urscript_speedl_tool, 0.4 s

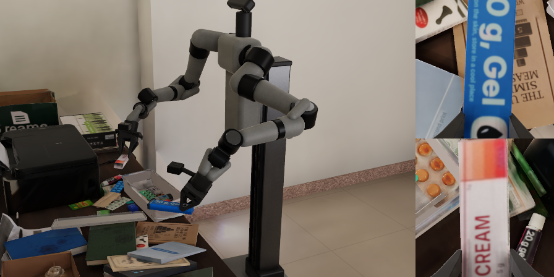R -323 709 1759, -15 81 -56, -99 -9 13, 30. L -71 706 1332, -50 85 16, 31 0 95, 27. Base. Camera 832, 0 34 94, 100 0 0

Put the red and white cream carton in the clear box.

speedl(in_tool([0.092, -0.118, 0.067, 0.31, 0.10, -0.96]), a=5) # right
rq_move(179) # right
speedl(in_tool([0.000, 0.000, 0.000, 0.00, 0.00, 0.00]), a=5) # left
rq_move(197) # left
set_base([0.000, 0.000, 0.000])
